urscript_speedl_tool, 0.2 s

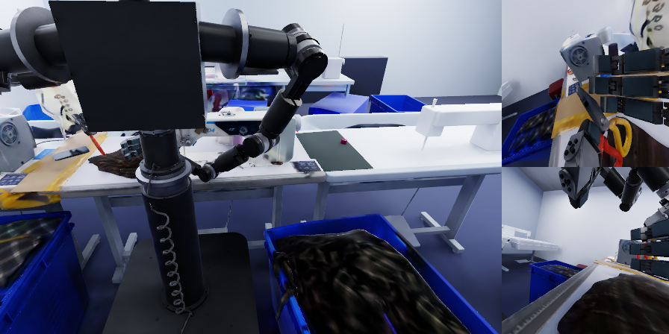R -469 495 994, -60 2 -80, 69 -48 -54, 114, tips -110 -43 143, -160 -172 130, -135 -194 129, -107 -211 121. L -735 461 1126, -64 46 -61, -65 9 75, 7, tips -113 71 127, -99 99 119, -61 98 113, -40 119 108. Camera 621, 0 49 87, 100 0 0

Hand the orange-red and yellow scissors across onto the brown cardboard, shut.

speedl(in_tool([0.000, 0.000, 0.000, 0.00, 0.00, 0.00]), a=5) # right
rq_move(1) # right
set_thumb([0.000, 0.000, 0.000]) # right
set_index([0.000, 0.000, 0.000]) # right
set_middle([0.000, 0.000, 0.000]) # right
set_ring([0.000, 0.000, 0.000]) # right
speedl(in_tool([0.041, 0.217, 0.106, -0.24, 0.00, -0.24]), a=5) # left
rq_move(241) # left
set_thumb([0.000, 0.000, 0.000]) # left
set_index([0.000, 0.000, 0.000]) # left
set_middle([0.000, 0.000, 0.000]) # left
set_ring([0.000, 0.000, 0.000]) # left
